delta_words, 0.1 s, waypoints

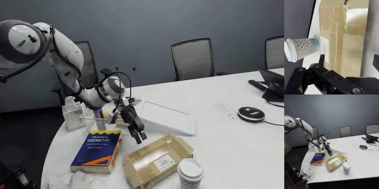R -53 545 599, 39 65 -65, -34 76 56, 87. Camera 637, -5 45 89, 99 10 0

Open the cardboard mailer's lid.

R right 4 down 22 near 6 tipaway 0
